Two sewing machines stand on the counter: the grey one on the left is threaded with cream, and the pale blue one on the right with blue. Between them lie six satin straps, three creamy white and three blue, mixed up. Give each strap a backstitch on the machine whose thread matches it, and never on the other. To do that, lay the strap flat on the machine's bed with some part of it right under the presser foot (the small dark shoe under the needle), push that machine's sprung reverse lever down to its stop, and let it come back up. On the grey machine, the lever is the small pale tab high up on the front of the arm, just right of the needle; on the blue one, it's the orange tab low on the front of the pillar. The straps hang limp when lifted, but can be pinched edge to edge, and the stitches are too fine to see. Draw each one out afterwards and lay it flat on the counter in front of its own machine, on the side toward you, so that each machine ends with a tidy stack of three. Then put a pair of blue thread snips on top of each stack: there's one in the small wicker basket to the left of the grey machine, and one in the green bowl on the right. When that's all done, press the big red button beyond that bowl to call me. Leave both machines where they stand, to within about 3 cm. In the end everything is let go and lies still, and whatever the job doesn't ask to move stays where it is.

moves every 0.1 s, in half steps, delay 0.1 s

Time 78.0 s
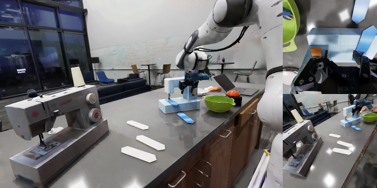C514 R577571500492595529402498480073e587467371

R379516472484504492505
R405520483486506492500
R448526501491506492500
R477532514493506493500
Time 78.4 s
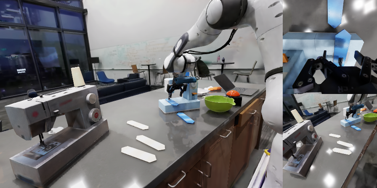C514 R557576495492597523402497479079e581468372

R499532516495506492500
R507528516497506493500
R506518513499506494500
R506508513502506497500
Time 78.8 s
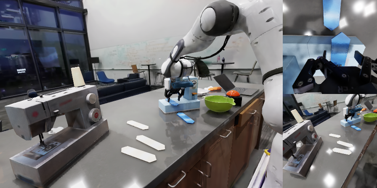C514 R555585495494598519402498479079e578472376

R504498512502506497500
R504494512501506498500
R503486511501506498500
R504484509501506498500
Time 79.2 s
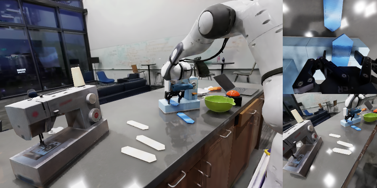C514 R555588496495598519402499480079e577474377

R502484508501506498500
R502484508501506498500
R502484508501506498500
R502484508501506498500
R503484507
R504486505
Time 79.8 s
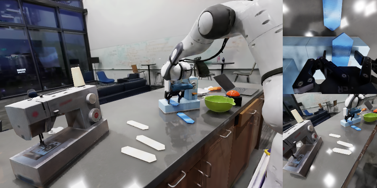C514 R555588497495598520402499481079e577474378

R504490500
R504494498
R506496494
R504498493
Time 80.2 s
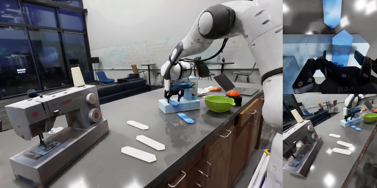C514 R555586498496598521402500482079e577474378

R504498493
R501496494
R500496496
R499496497
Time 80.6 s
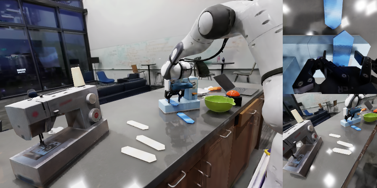C514 R556586497496598520402500482079e577474378

R498496496
R498498496
R499498497
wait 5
R499506497
R499510497
R501510498500500500460
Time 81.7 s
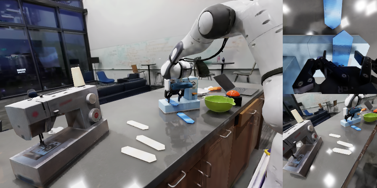C514 R555586497496598520402500482079e577474377

R501510498500500500460
R501510498502500501460
R501508498502500501460
R500506500502500501460
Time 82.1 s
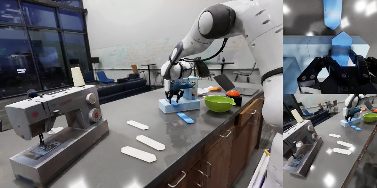C514 R555586497497598520402500482052e577474377

R502508501502500501460
R501500494502500501460
R503492488502500501460
R508486465
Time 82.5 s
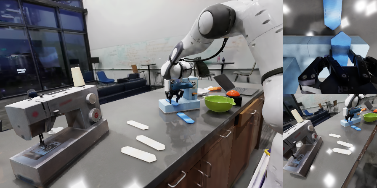C514 R555586497496598520402500482050e577473377

R512480442
R518472410
R524464385
R534448373
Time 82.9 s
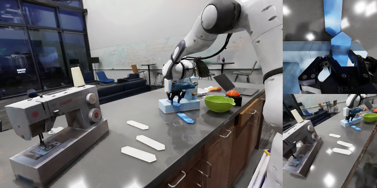C514 R557586490497598519402500482050e579469372

R542434368
R545426377
R546424387
R536448412
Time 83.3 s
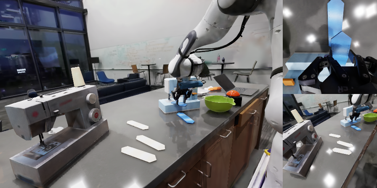C514 R563580473497598519402500482050e585460359

R526474431
R515516448
R509550463
R506572468
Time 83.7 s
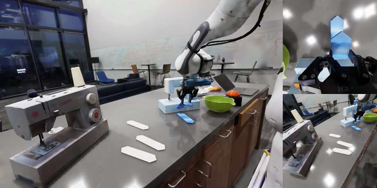C514 R568577462496598519402499482050e591456349

R503582472
R501582484
R498580496
R495570509
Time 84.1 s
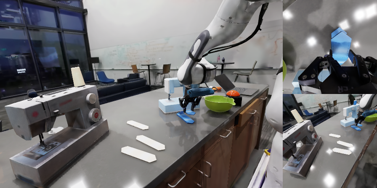C514 R569589455497598519402500482050e589457351

R492560516
R490546520
R489536521
R491520523
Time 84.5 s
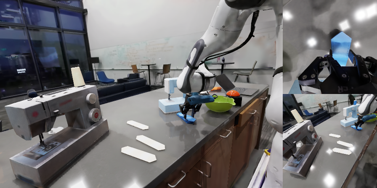C514 R570599454497598519402501483050e586459357

R492508521
R494500522
R492496524
R492496524
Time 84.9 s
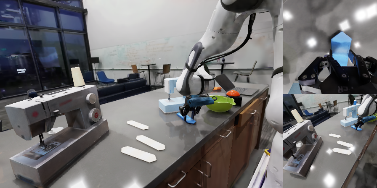C514 R569601454497598519402501483050e585460359

R492496524
R495496520
R498498518
R500502512
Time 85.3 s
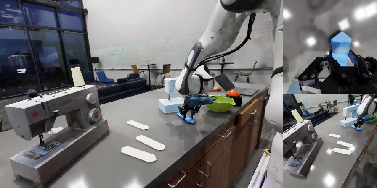C514 R569600456496598520402500482050e585460359

R501502506
hold
hold
hold
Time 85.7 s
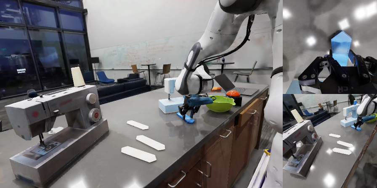C514 R569601457496598520402500482050e585461360

hold
hold
R499498497500500500523
R499498497500500500523
R499496497500500500523
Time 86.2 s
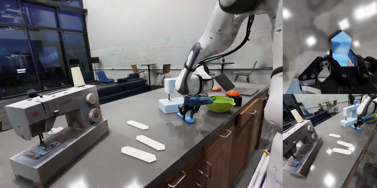C514 R569601457496598520402500482053e584461360

R499494497500500500515
R499482497500498500506
R499472497500496500500
R497442498502488501500
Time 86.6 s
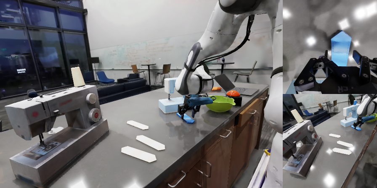C514 R569600457496598521402500482072e585460359

R494414494502482501500
R475402487500476500500
R462400479500472500500
R426422471500470500500
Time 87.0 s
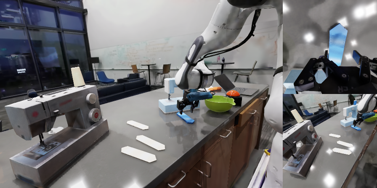C514 R566591459493597523403499475072e587458355

R396448464500468500500
R359476458498464499500
R340494455499462497500
R329502458499462497500
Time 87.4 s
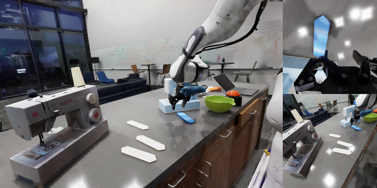C514 R550582456487596524408498460072e588456349

R326506465501462498500
R326508473501462498500
R327510480503462499500
R333512484503464499500
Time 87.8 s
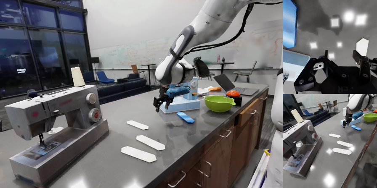C514 R523581449482596523418498442072e582457349

R341514487503468499500
R370526493503472499500
R394538496502476497500
R432564503502484497500
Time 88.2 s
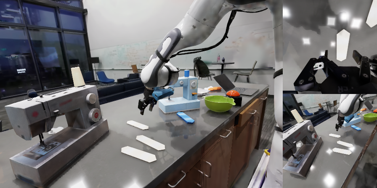C514 R500582445477595521429498430072e575460353

R457582509502492497500
R479592511
R489592510
R492576509
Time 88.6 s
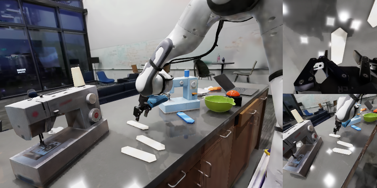C514 R494593445477595520432499427072e569465359

R491558506
R490542505
R490532505
R492520505
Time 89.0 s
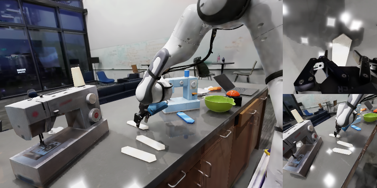C514 R494602445478595521432500427072e565469363

R492512505
R493506503
R493504503
R496504502
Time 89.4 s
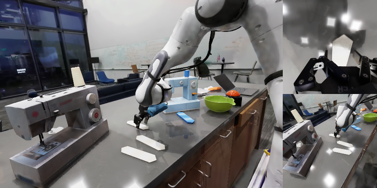C514 R493603445478595521432500427072e564470364

R496504502
R496504502
R497504501
R497504501
hold
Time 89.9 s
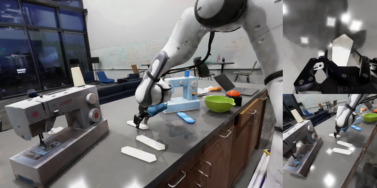C514 R493604445478595521432500426072e564470364

hold
hold
hold
hold
R501498498500500500460
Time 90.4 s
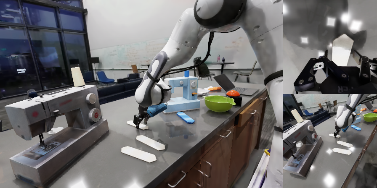C514 R493604446478595521432500426072e563470365

R501500498500500500460
R501498498500500500460
R504502498498500499460
R508506495498500499460
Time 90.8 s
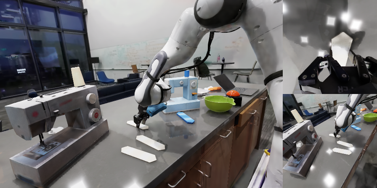C514 R492603446477595521432500426049e563470365

R508504495498500499460
R508494495498498499460
R508484495
R508454495498496499490
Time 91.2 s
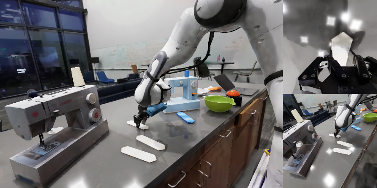C514 R492603446477595521433500426049e564470364

R508422495498494499490
R503374488500490500490
R500338481499486502490
R486324458499484502490
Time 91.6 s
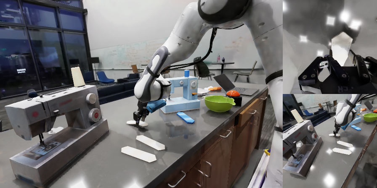C514 R491596446476595521435500424049e566467361

R473324437499482502490
R454350403499482502490
R442376382500482500490
R429412360501482498490
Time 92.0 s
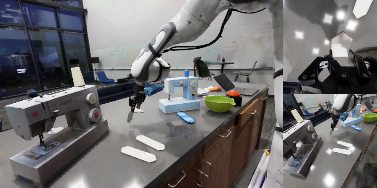C514 R484572439472594519442499418049e574459350

R427436349501484498490
R426450346502488497490
R428456350502488497490
R428456354502490497490
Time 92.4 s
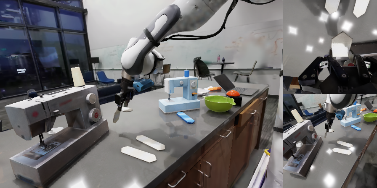C514 R469562417468593515452498413049e576456342

R427454359503490495490
R425454362505490496490
R419452368505490496490
R408458375504492498490
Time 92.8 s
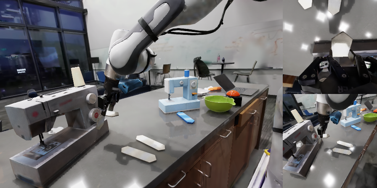C514 R455558393466593513459497409049e576456337

R397464382504494498490
R385480396
R375496406
R379508430503504495490
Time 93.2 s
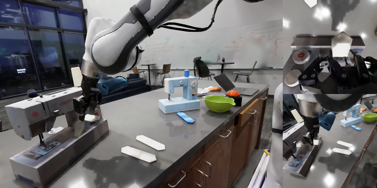C514 R440553372465593511465498406049e572457335

R387514447503506495490
R412510471502506497490
R434504490502506497490
R460496504504506498490
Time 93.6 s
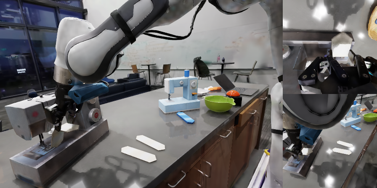C514 R426556361465593510466497406049e562461338

R478490512505508496490
R490488513507508497490
R495486511507506497490
R498488511507506497490
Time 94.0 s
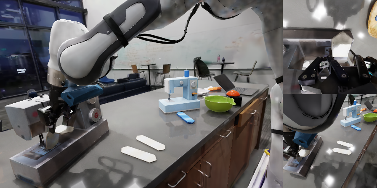C514 R422556361465593510465497406049e558463339

R498490511505506496490
R497490508504506498490
R497494505
R498498503
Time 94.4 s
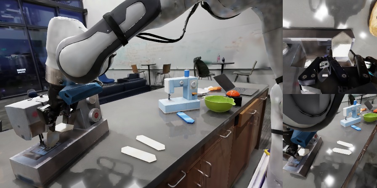C514 R422555362467593513463499407049e558463339

hold
hold
hold
R502510501
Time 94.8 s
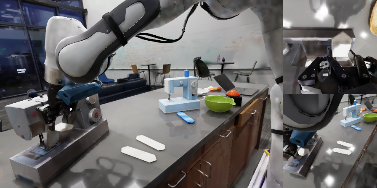C514 R422555362467593513462500407049e557463339

R502520501
R503546499
R505568496
R511582493
